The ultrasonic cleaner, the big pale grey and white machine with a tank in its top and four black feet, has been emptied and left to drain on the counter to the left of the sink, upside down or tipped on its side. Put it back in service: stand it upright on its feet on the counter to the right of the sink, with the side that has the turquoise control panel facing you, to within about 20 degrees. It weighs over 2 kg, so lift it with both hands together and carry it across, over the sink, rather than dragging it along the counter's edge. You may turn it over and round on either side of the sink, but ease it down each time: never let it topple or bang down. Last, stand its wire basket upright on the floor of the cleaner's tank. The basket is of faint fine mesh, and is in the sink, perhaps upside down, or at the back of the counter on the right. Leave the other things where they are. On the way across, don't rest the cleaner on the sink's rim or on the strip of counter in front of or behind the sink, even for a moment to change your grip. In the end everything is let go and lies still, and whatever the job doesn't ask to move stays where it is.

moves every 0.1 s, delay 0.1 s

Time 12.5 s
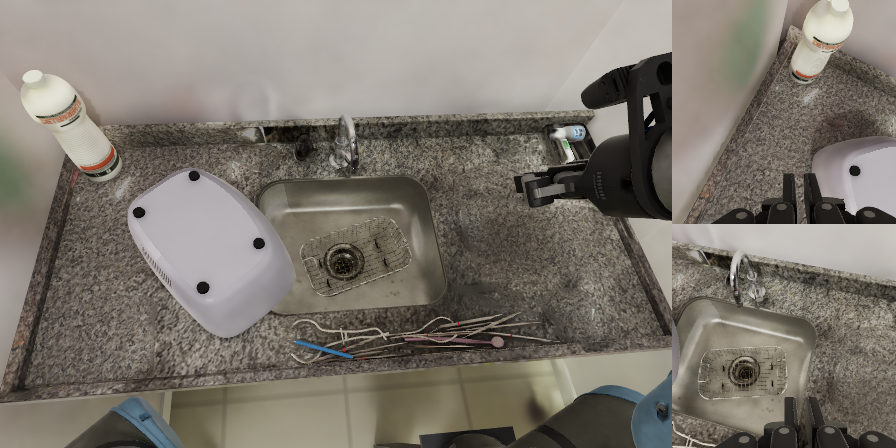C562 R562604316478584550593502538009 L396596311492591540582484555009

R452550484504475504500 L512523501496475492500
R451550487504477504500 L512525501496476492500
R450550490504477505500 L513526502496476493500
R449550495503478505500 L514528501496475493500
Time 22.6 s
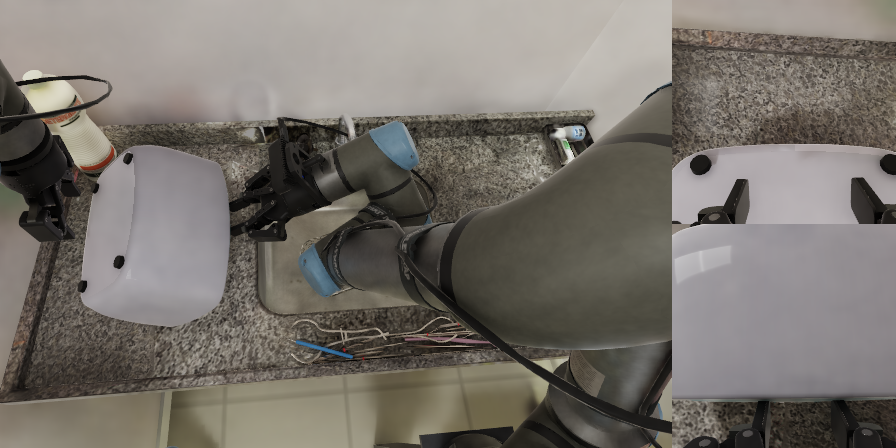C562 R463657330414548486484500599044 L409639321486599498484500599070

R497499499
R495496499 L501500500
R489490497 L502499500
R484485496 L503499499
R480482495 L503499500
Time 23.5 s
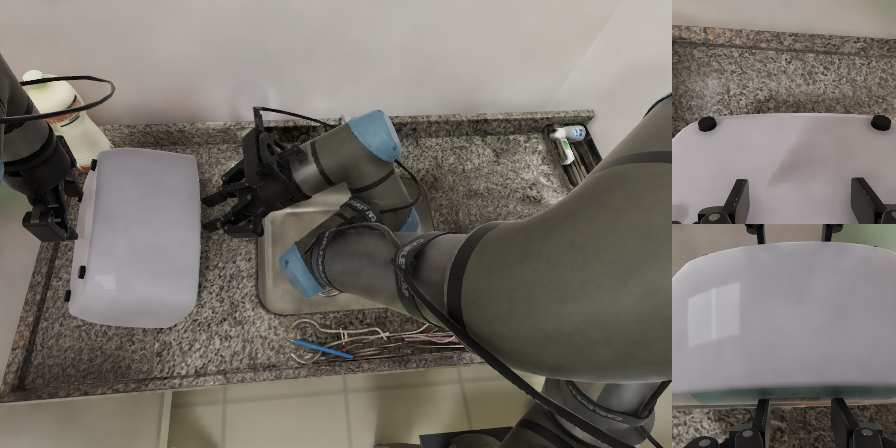C562 R456649328414548486484500599044 L410639321486599498484500599070

R522516503 L494502499
R518522502 L492504499
R513525502 L491504499500501500500
R503528500 L490504498500501501500
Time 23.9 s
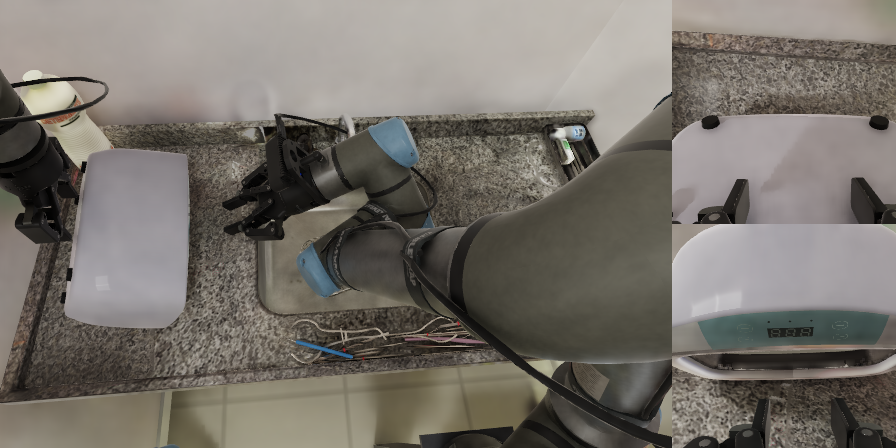C562 R463655329414548486484500599044 L408640320486599498484500599070

R496528499 L490504498
R488526497 L491504498499500502500
R485524497 L492504499
R482522497 L493504499
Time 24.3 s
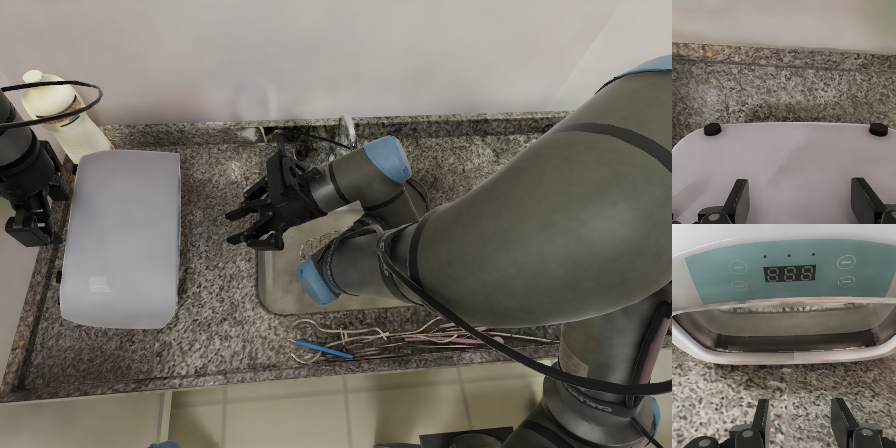C562 R461664329414548486484500599044 L404641320484599498484500599070

R481521497 L494504500
R479519497 L496503500500500501500
R478518497 L498502500
R477518496
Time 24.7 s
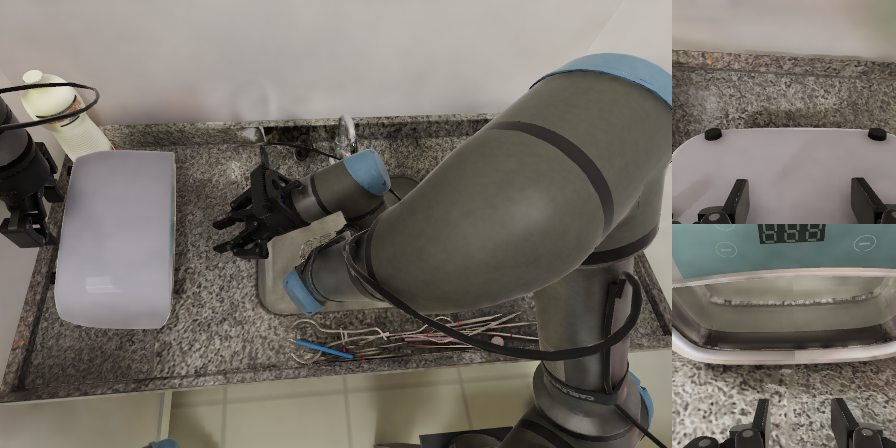C562 R454671328414548486484500599044 L402642320483599497484500599070

R477518496
R477517496
R477516496
R476515496
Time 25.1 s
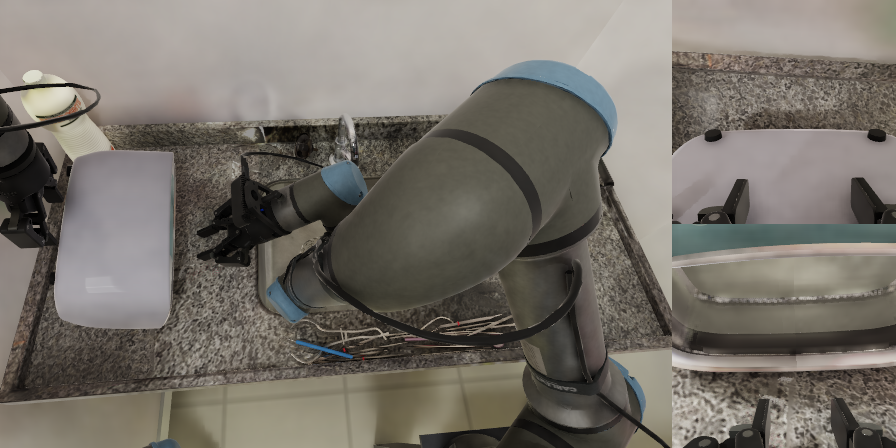C562 R445677327414548486484500599044 L402642320483598497484500599070

R476514496
R478513496
R480511496
R486508498
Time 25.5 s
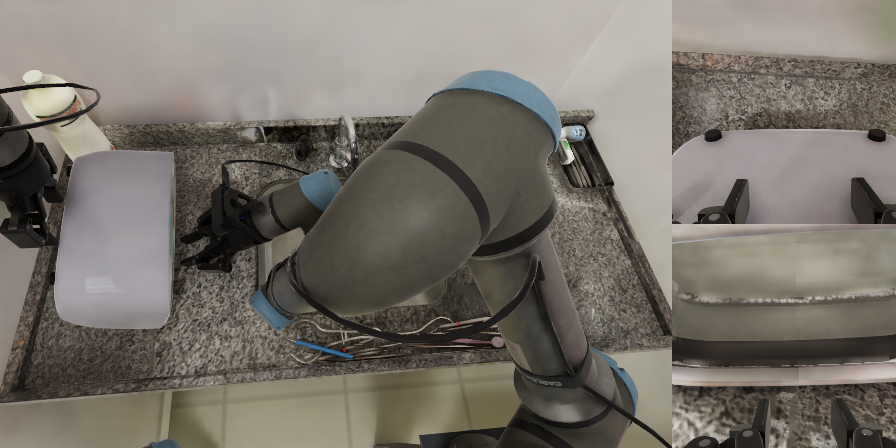C562 R437682325414548486484500599044 L402642320483598497484500599070

R490506499
R496504499
R498503499
hold
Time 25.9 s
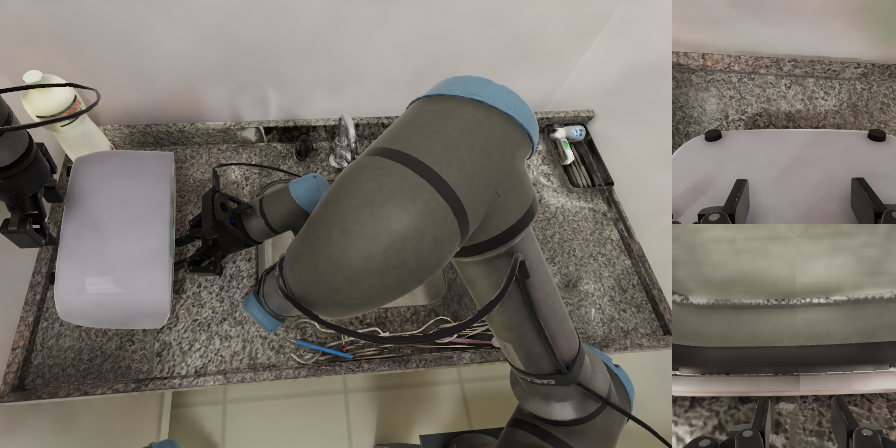C562 R433683325414548486484500599044 L402642320483598497484500599070

hold
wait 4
R498501499 L500502500
R496502499 L498502500
R492503499 L495504499500501501500
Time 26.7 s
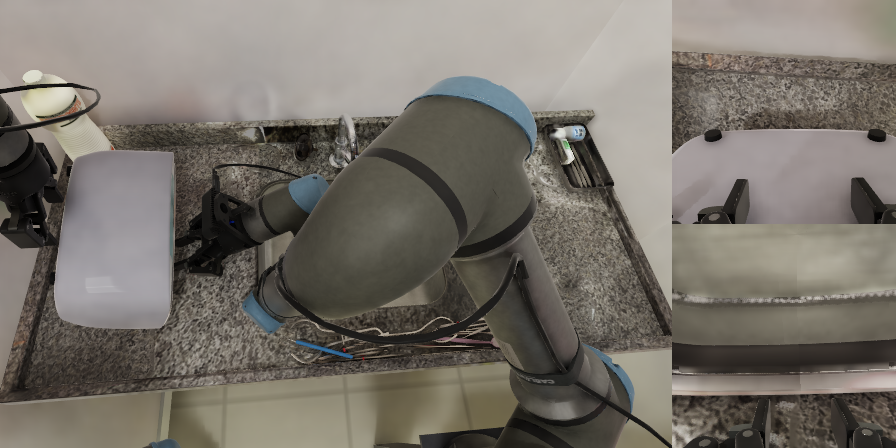C562 R433684324414549486484500599044 L402642320483598497484500599070

R490504499 L493505499
R488505498500501500500 L493505499
R488505498 L493504499499500501500
R490503499 L492505499
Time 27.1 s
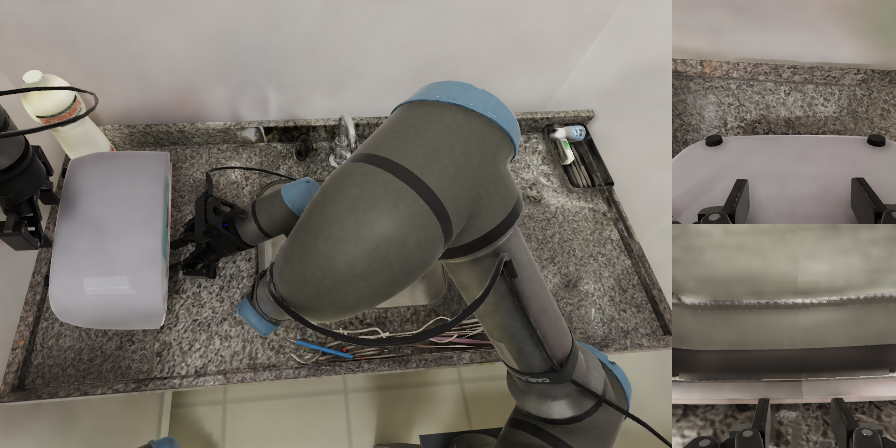C562 R430686324414549487485500599044 L399643319481598498485500599070

R493502500 L491507499499500502500
R501501501 L494508499500500502500
R507500501 L497509500500501503500
R512500502 L501510500500501500500
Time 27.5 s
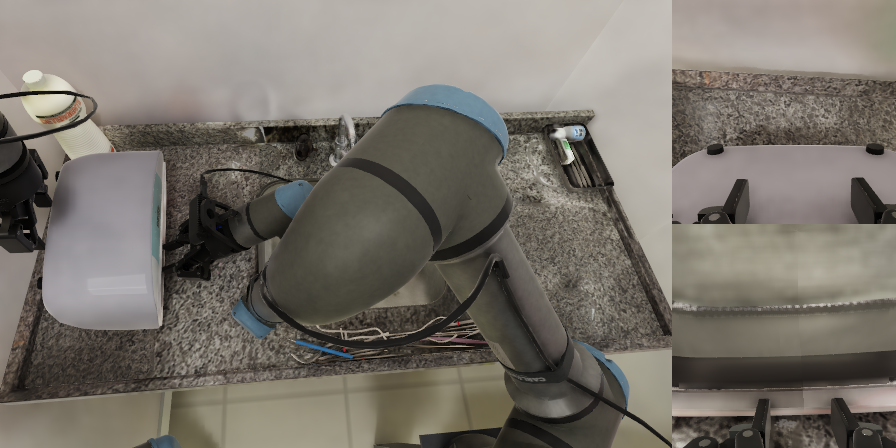C562 R428687324414549487485500599044 L396645319479598497485500599070

R512498502 L503510500
R513498502 L504510500500500496500
R513498502 L504510500500500496500
R513498503 L504510500500500496500
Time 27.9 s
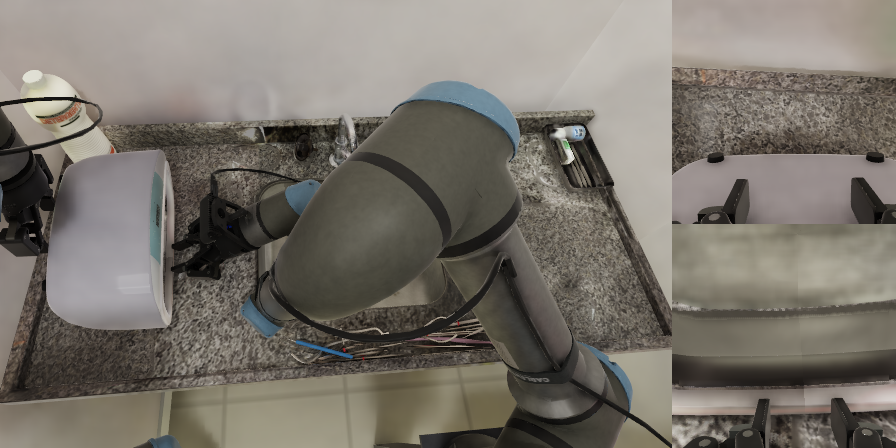C562 R433687324414549487485500599044 L397648319481598498485500599070

R512498503 L504510501500500496500
R513498502 L505510501500500496500
R513499502 L505510501500500495500
R513499502 L505511500500500496500
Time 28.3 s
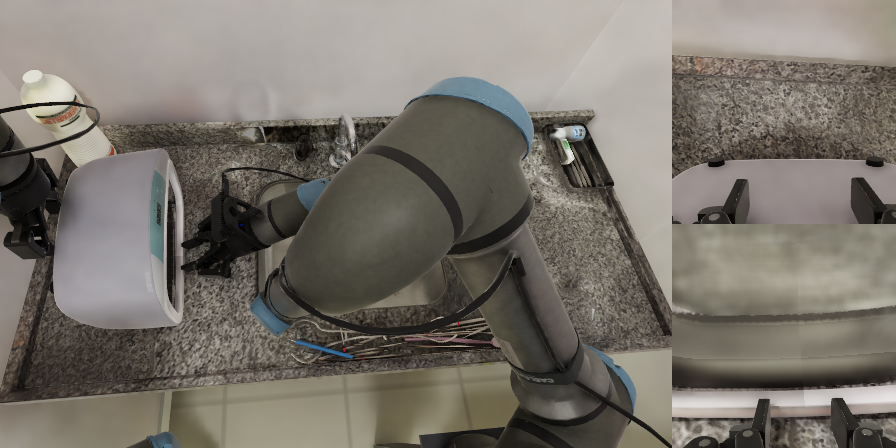C562 R437687325414549487485500599044 L398651319485599498485500599070

R513499502 L504511500500500496500
R512499502 L505511500501501496500
R511499502 L505510501501501496500
R509499502 L505509501500500497500
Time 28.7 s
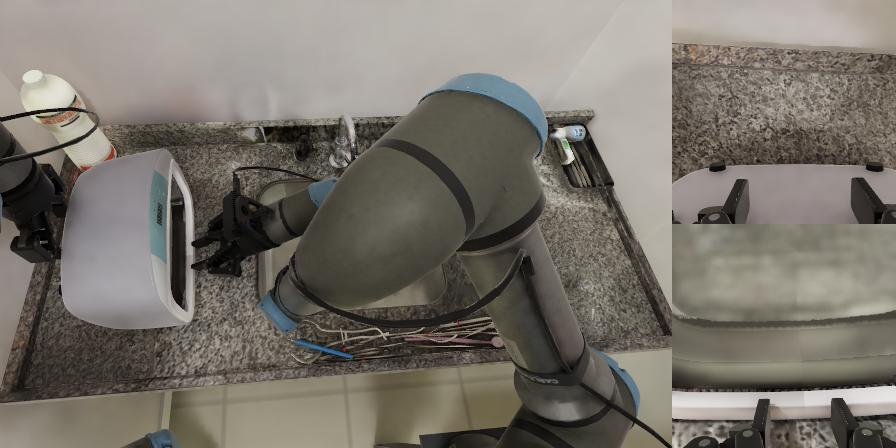C562 R442686326414549487485500599044 L399654319489599499485500599070

R508499501 L504507500500500497500
R505499501 L503506500
R504499501 L502504500
R502499501 L501502500
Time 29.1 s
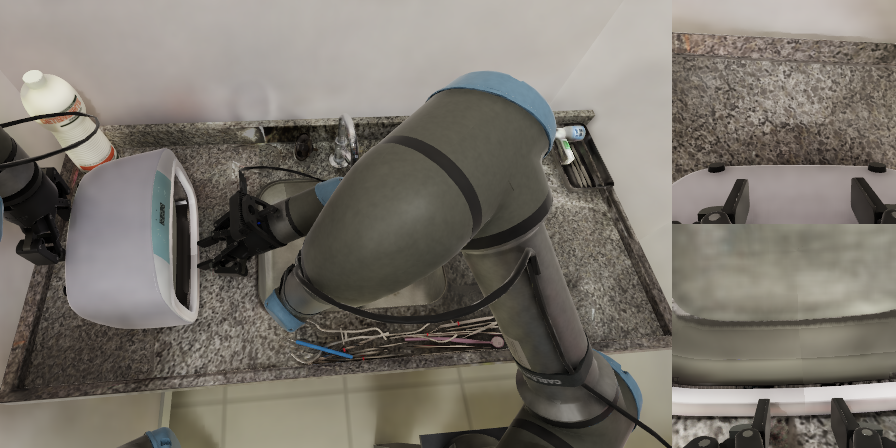C562 R444687326414549487485500599044 L400656320492600499485500599070

R501499501 L501502499
R500498500
hold
hold
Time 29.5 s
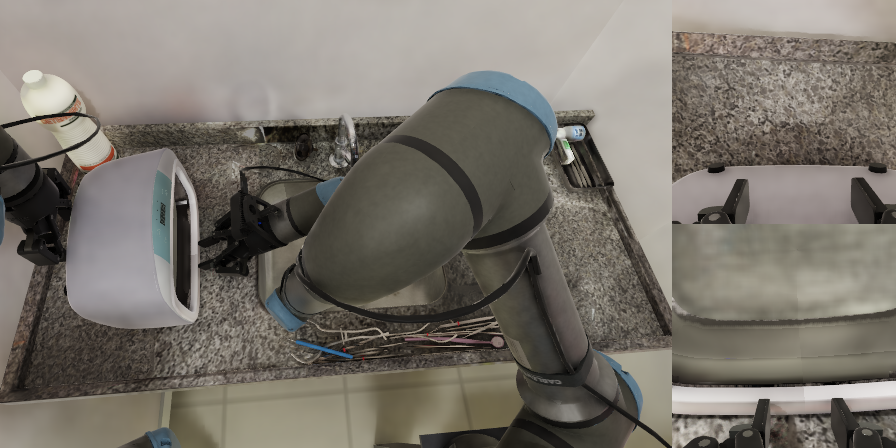C562 R444687326414549487485500599044 L401656319492600499485500599070

hold
hold
R507495501500500500540
R513491502500500500540
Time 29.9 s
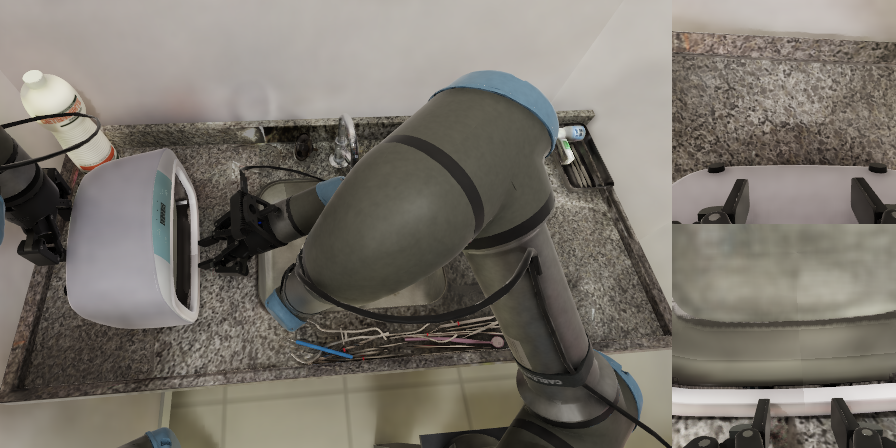C562 R445686326414549487485500599045 L401656319492600499485500599070

R522481503507500501540
R526475503514500503529
R524471502523500504515
R517473500527499505500
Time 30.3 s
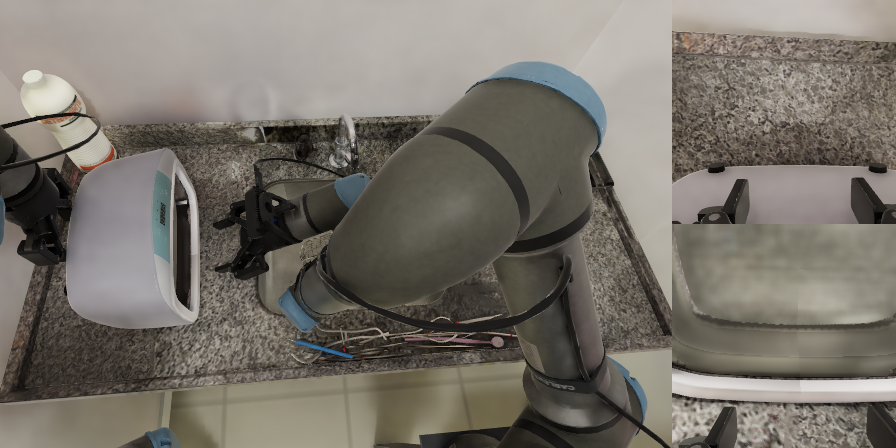C562 R454678327412547494485485598088 L401656319492600499485500599070

R511472497529499505500
R508471495528499506500
R505469494528499505500
R504469493528499505500
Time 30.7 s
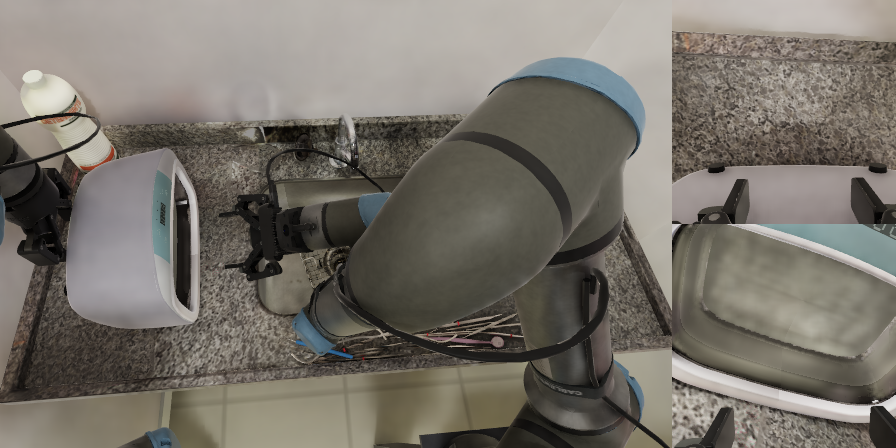C562 R457669326410542508486454588088 L401656319492600499485500599070

R501468492529499505500
R500469492528499506500
R497469492528499505500
R496470493528499505500
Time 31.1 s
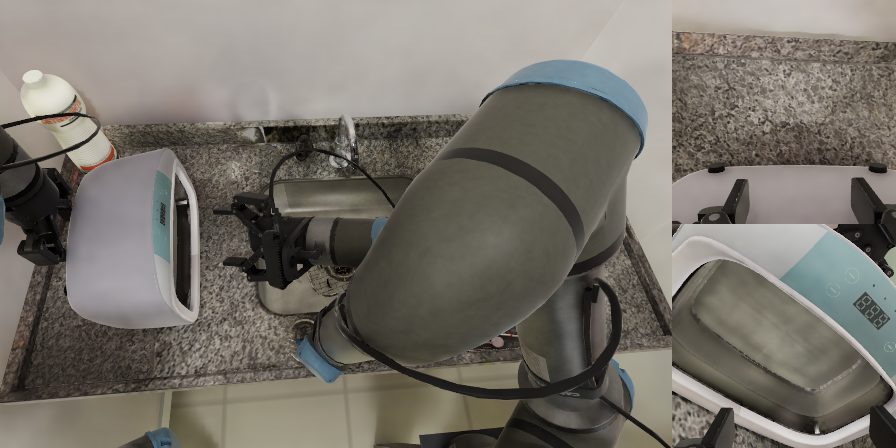C562 R458657323407531520489425565088 L401656319492600499485500599070

R492472493529499505500
R491475495529499506500
R487480496528500505500
R485482498528500505500
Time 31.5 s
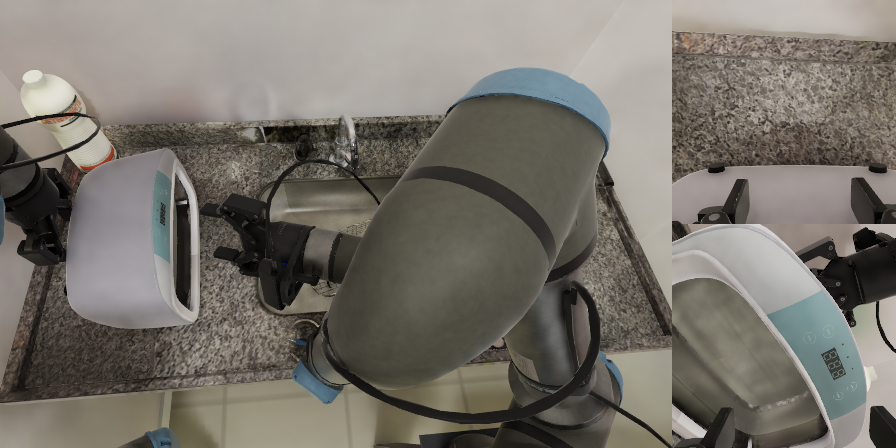C562 R455647321405515527494406533088 L401656319492600499485500599070

R475487502525499505500
R467491507523499504500
R457496512513499502500
R453499513506500501500
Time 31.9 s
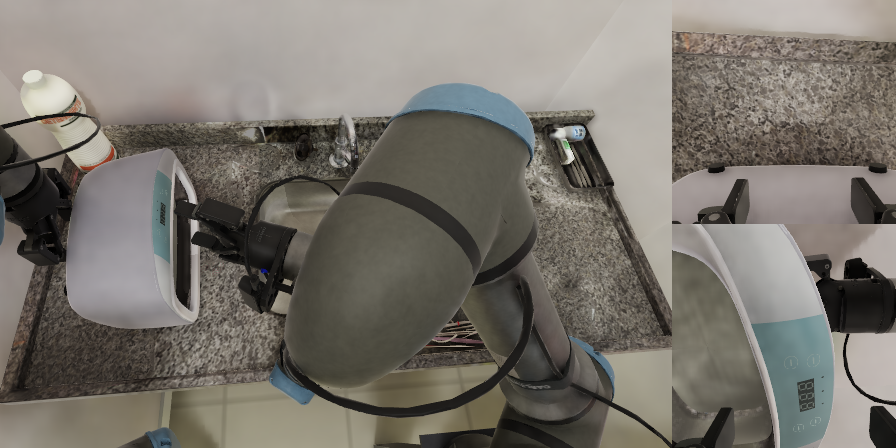C562 R445642322404501529500400502088 L401656319492600499485500599070

R463501511
R475501507
R490501503499500500460
R495501501499500500460
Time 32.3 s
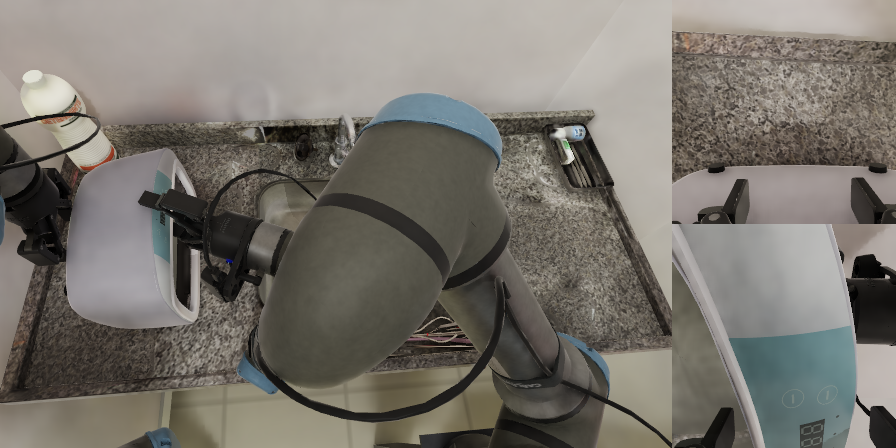C562 R433641326404499529501400500087 L401656319492600499485500599070

R499502499500500500460
R499501499500500499460
R499501499500500500460
R499501499500500500460
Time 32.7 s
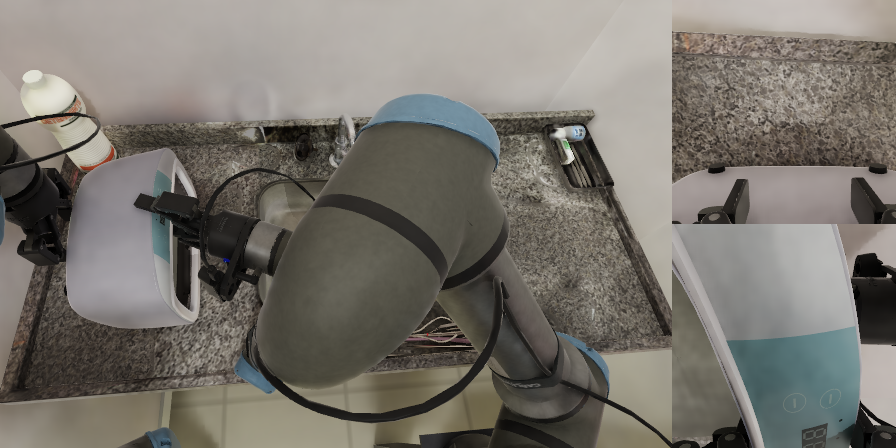C562 R433642326404500529500400500059 L401657319492600499485500599070

R499501499500500500460
hold
hold
hold
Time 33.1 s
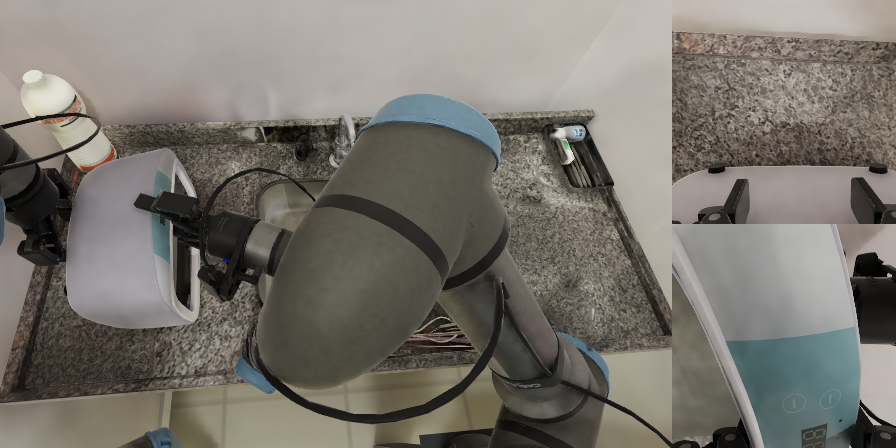C562 R433642326404500529500400500059 L401657319492600499485500599069

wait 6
R499500499500500499490 L500496500
R500499500501500497490 L500492500
R501498500501500494490 L500481499
R502496500502500491490 L500472499
R504494501502500489490 L500465499
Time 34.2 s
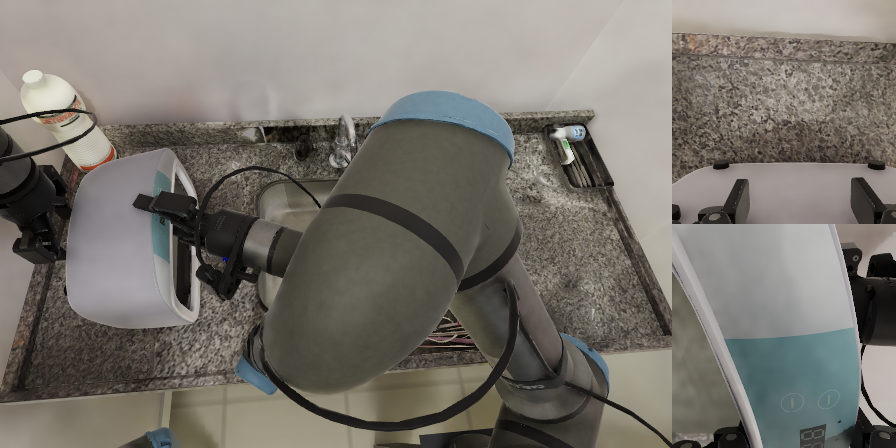C562 R433642326404505529495400500058 L401653319493600499485500599069

R504493502502500488490 L499465499
R504494502502500488490 L499464499
R503494501502500489490 L499464498
R504496502503500489490 L500464498
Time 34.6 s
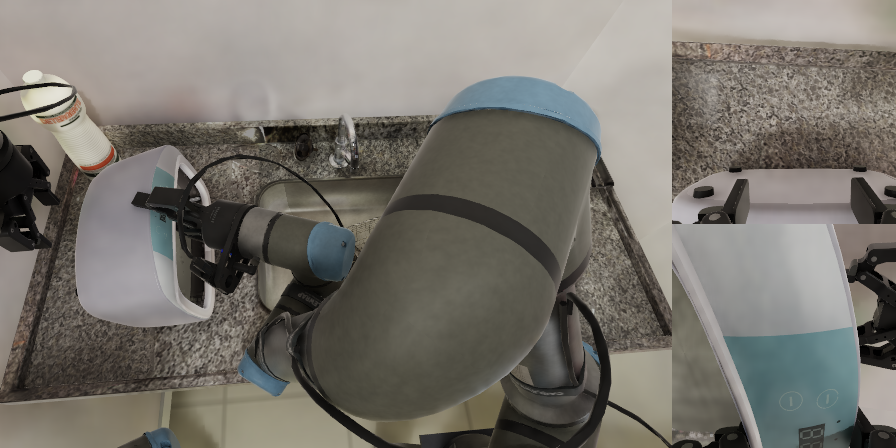C562 R434640327406519529479402498057 L401640318493600499485500599069

R503497501503500489490 L499465498
R503498501503500489490 L499465498
R503499501502500488490 L499464498
R503500501502500489490 L500467498
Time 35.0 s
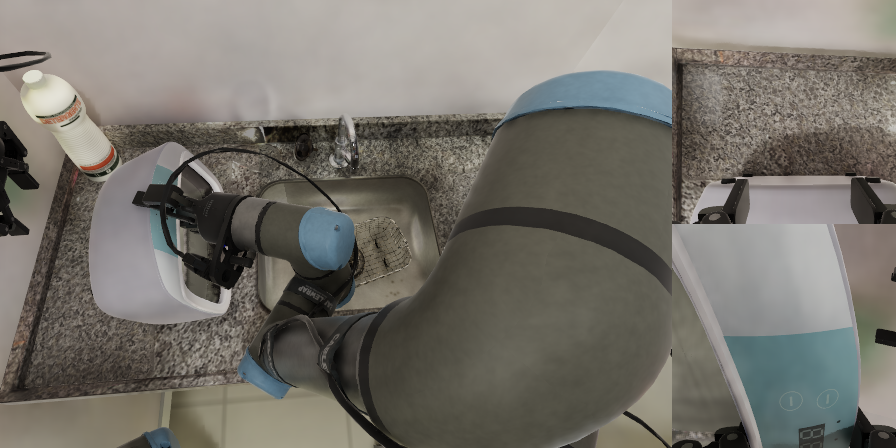C562 R436640327410533530464407495057 L401627318493600499485500599069

R502500501502500491490 L499470499
R501499500502500494490 L499480499
R500498501501500496490 L499486500
R500497500 L500494500
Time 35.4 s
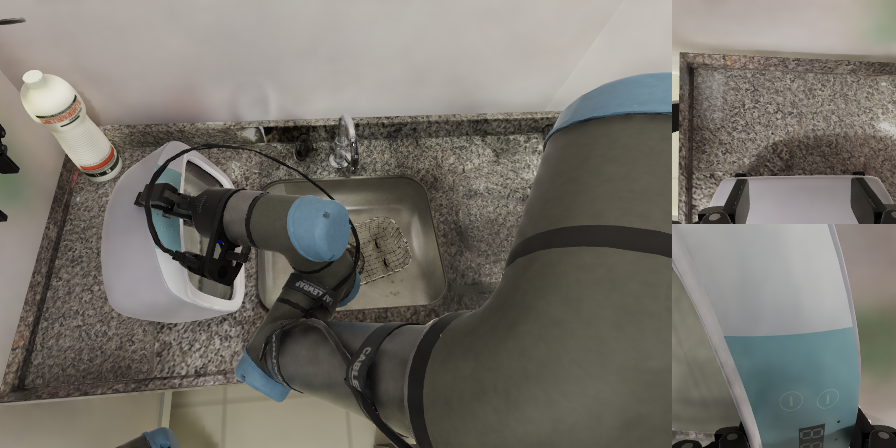C562 R437641327415542530454412493057 L401618317493600499485500599069

R499497500 L499496500
R499497500
R499497500
R499497500
R499497500
R499497500
R499498500
R499498500
hold
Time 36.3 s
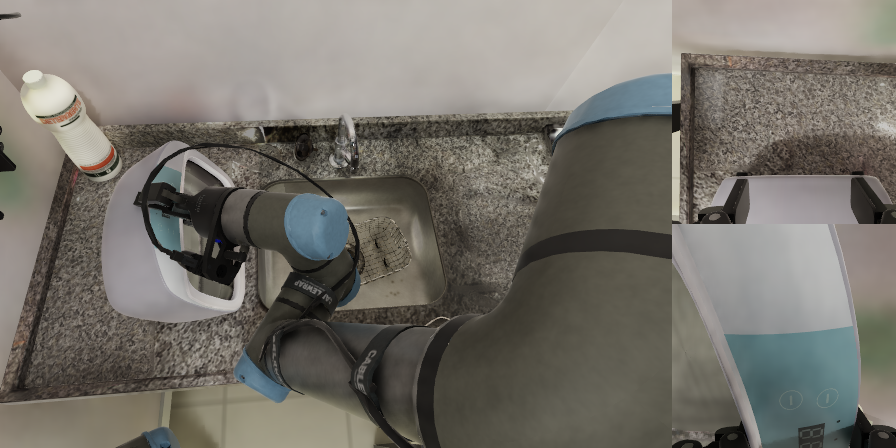C562 R437641327415543531453412493057 L401617317492600499485500599069

hold
R500499500500500500531
R500500500500500500531
R500500500500500500531
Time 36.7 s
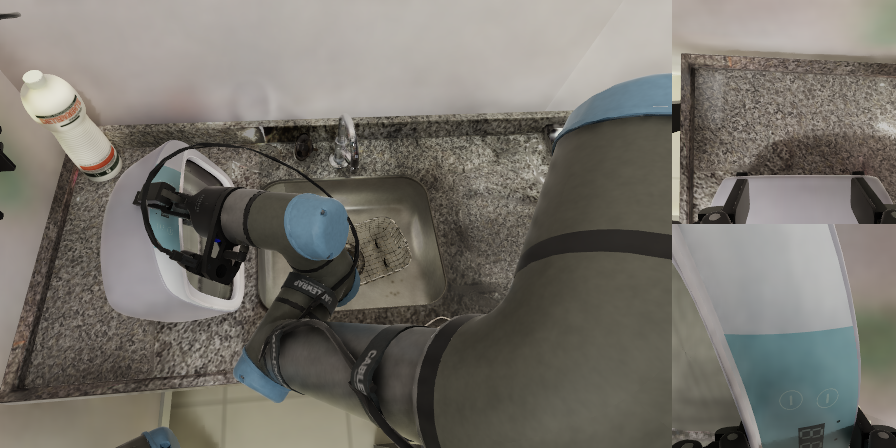C562 R436640327415542531453412493062 L401617317492600499485500599069

R501503500500500499521
R501506500499500499508
R501506500
R501506500
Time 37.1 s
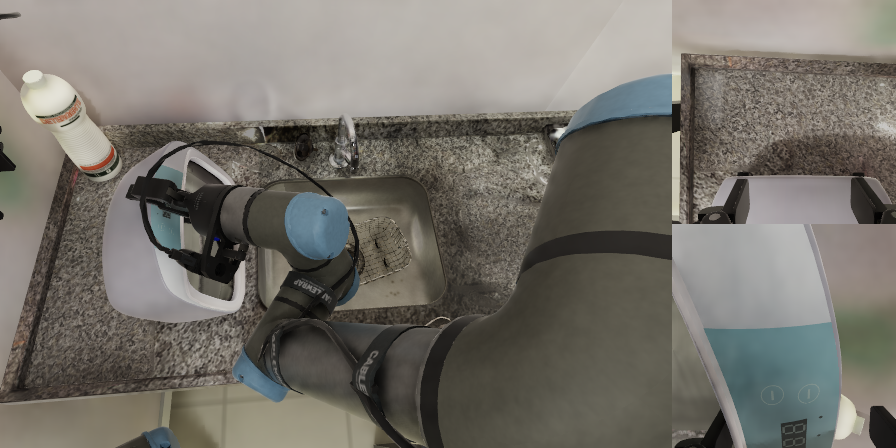C562 R436639328414542531454411492088 L401617317492600499485500599069

R501504500
R501503500
R501502500
hold
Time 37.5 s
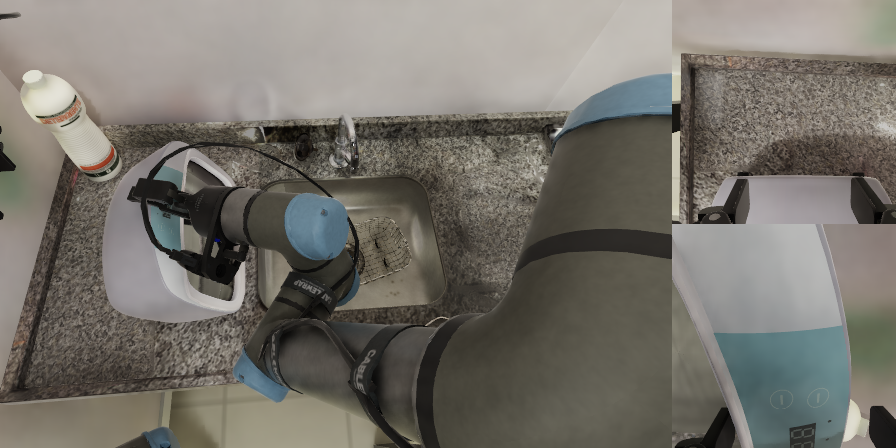C562 R436640327415542531454412493088 L401617317492600499485500599069

hold
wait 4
R507497497500500500478
R514493495500500500478
R530484489499501500480 L501499501501497500500
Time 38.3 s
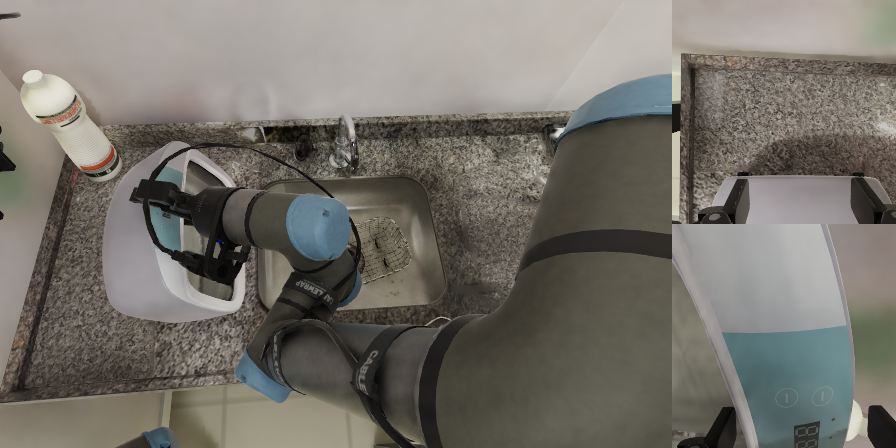C562 R438640327415543531453412493077 L401617317492600499485500599069

R540478485498501500500 L502499501502494500500
R534482486495503499500 L506497503506484499500
R520489491492504499500 L508496504508476499500
R510496494490505499500 L511495506510471499500
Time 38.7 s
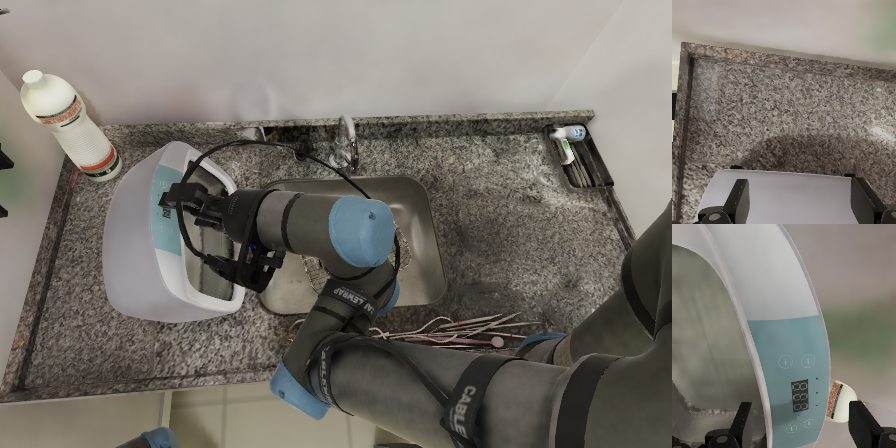C562 R450634322416545531452412498066 L402616318493600502473496596069

R509496494489505499500 L512495506509472500500
R508498493489505499500 L514495507509472500500
R508497493489506499500 L515494508509472500500
R508498492490506499500 L517494509509471501500
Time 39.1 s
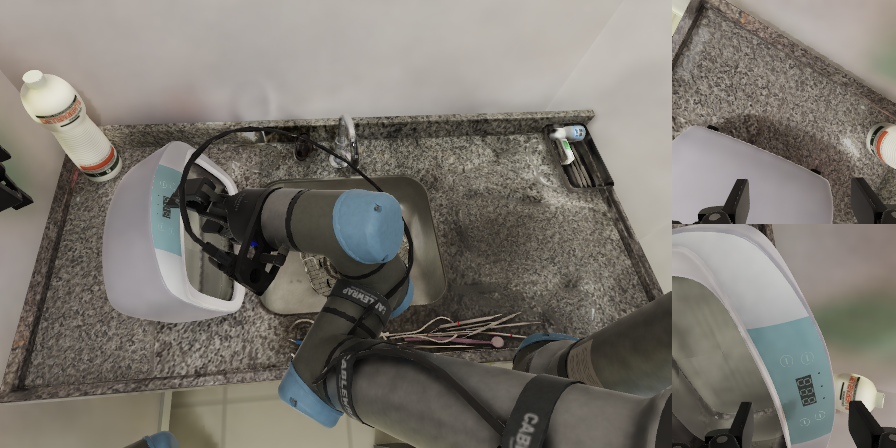C562 R453633320419550530451414514066 L406613320490599511440485579069

R508498493489506499500 L519495510509472501500
R507499492489505499500 L520496511509471502500
R507499492488505499500 L521496512509472502500
R507499491489506499500 L523497514509471503500
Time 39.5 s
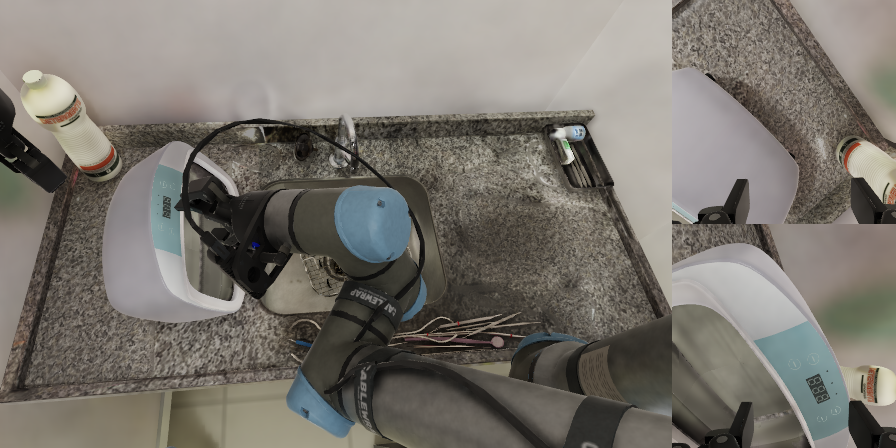C562 R457633317422557528452418531066 L414611324482596519414475545069

R507500490488506499500 L524499515509472503500
R506501490488506499500 L525500517509472504500
R506501490488506499500 L526501517509472504500
R506501490488506499500 L527503518509472504500
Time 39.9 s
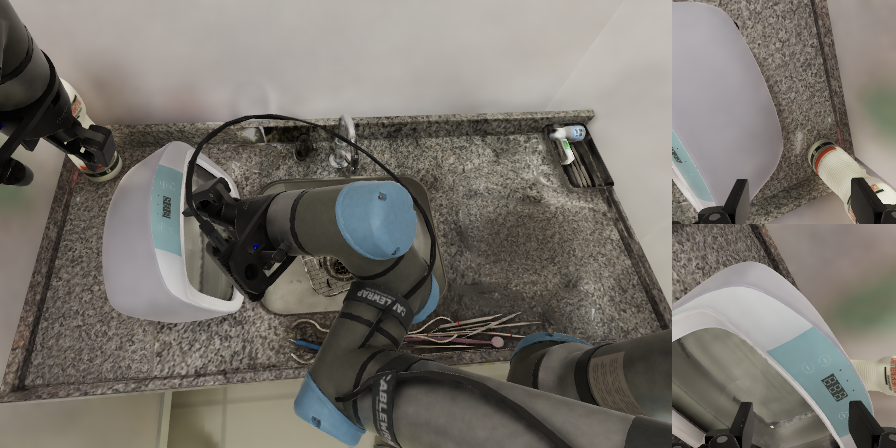C562 R459634314425561525453424545066 L422610329471593521406468513069

R506501489488506499500 L527505519509472504500
R505502489487506499500 L527508520509472505500
R505502490487507499500 L528511520509472506500
R504502489486507499500 L528515521509472506500
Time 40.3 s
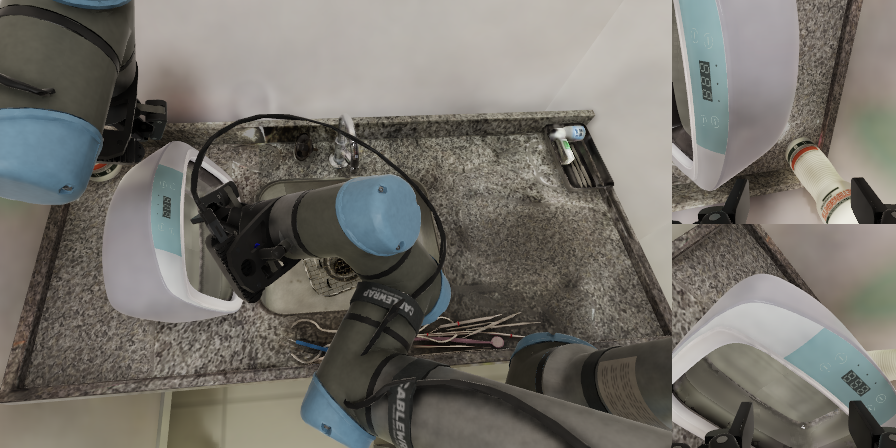C562 R462636311428567521456434561066 L431612336458589519410463475069

R504503488486507499500 L528517522509472506500
R503503488486507499500 L527520522509472507500
R503504489486507499500 L526522522510473508500
R502504489486507499500 L525527523510474508500
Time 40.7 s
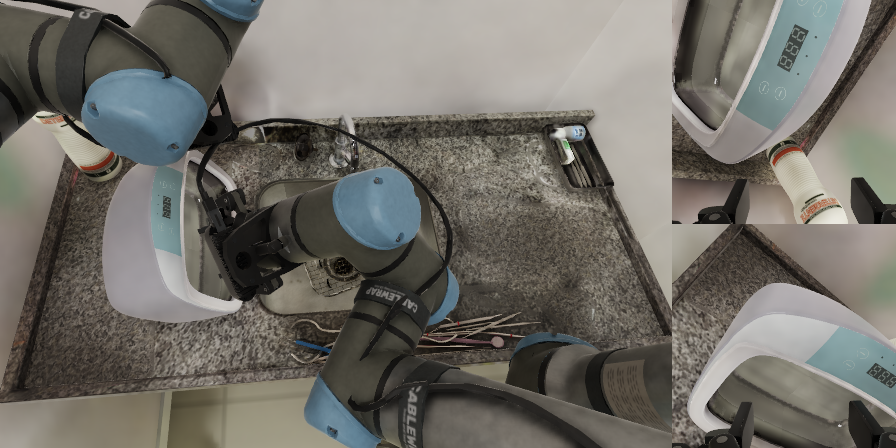C562 R464638306432572514462449577066 L443619345444582511433462437069

R501505489485507498500 L524529523511474508500
R500506489485508498500 L522533522511474508500
R500507489484508498500 L519534522512474509500
R499509489484508499500 L516537521513475509500
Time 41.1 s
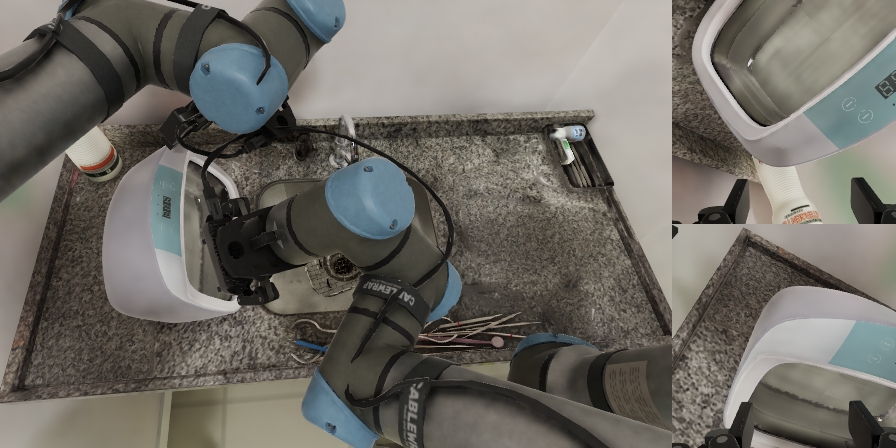C562 R464640302434575507468464588066 L450628353434575503458466416069

R497510490483508499500 L514538520514475509500
R495511491483509498500 L509539517515476509500
R494512492483509498500 L506539515515476510500
R492513493484508498500 L500535511515479509500
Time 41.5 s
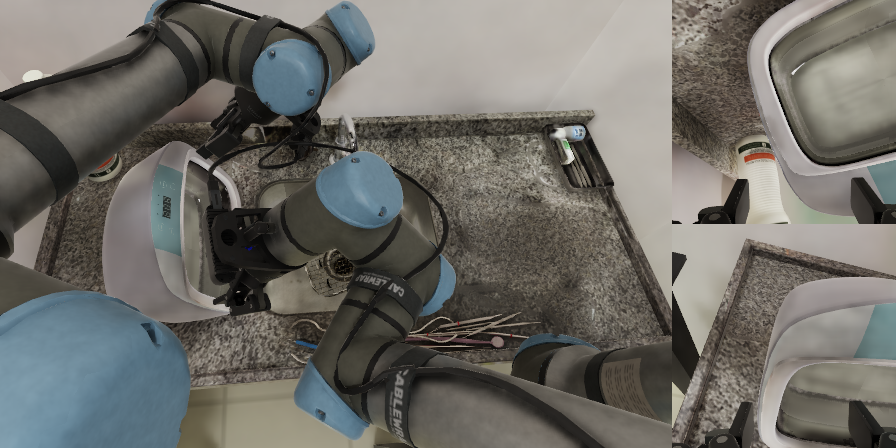C562 R463644299436577498478485596066 L454642360427568493491480402069

R491513494485508499500 L497531508514482508500
R490511496490505499500 L493523504510489505500
R491510497494503500500 L492518502506493504500
R493505499 L494510500502498502500
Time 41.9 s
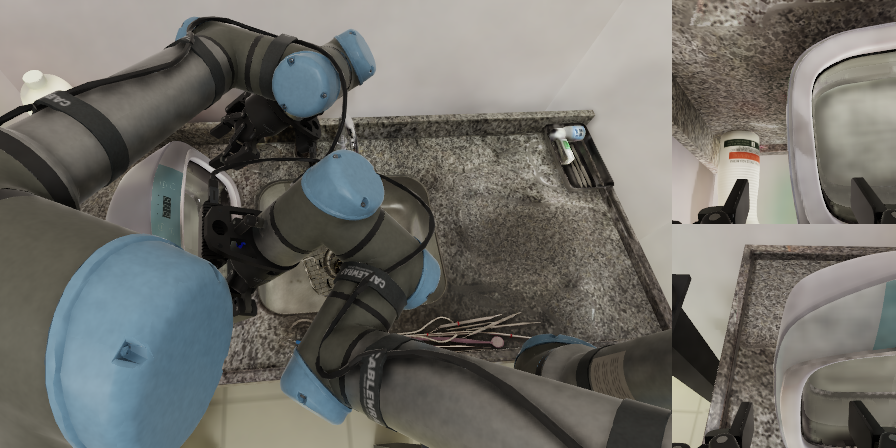C562 R461650297438577490486501599066 L453651363423562489512497401069

R496501499 L498506499
R499498499 L500502499
R499498499
R499498499
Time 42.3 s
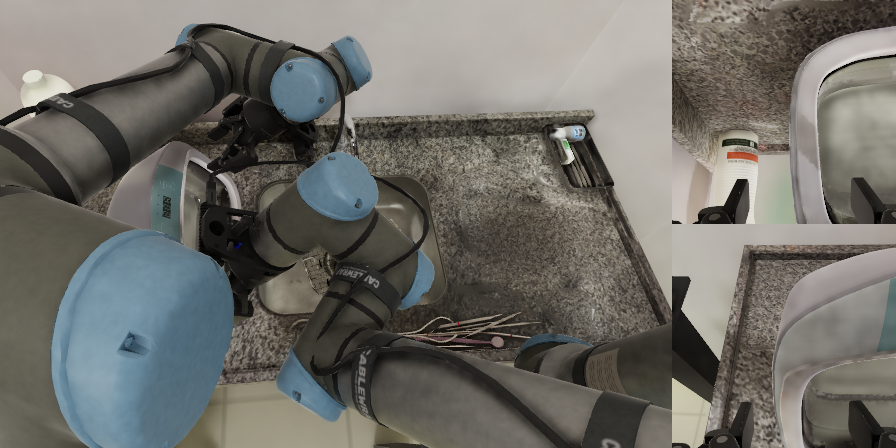C562 R459651296437577490487503599066 L452653362422561488513498401069

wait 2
R495506498 L493506497500499500500
R490513495500499500500 L486511494
R485521494 L479516493
R484523494 L477515495
R488519497 L481512497
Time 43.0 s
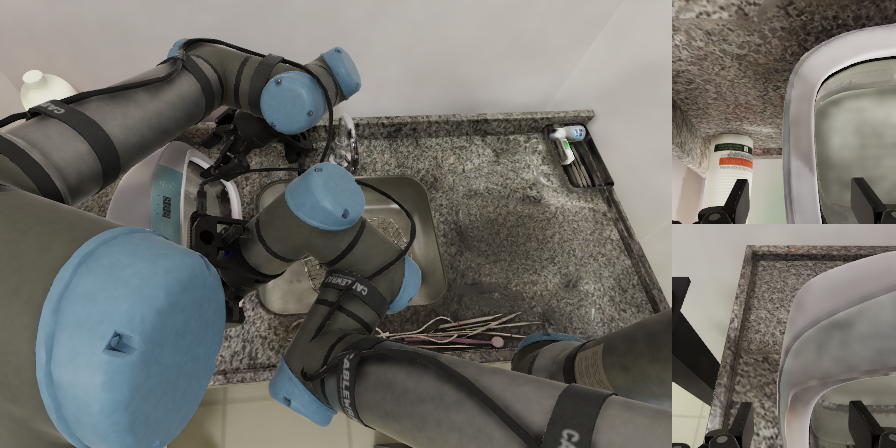C562 R455655295437577489486502599066 L447658360422561488514498401069

R492514498 L487508498
R497507500500500500460 L495503499500499500460
R499504499500500500460 L497500500500499500460
R501501500500500500460 L499498501500499499460
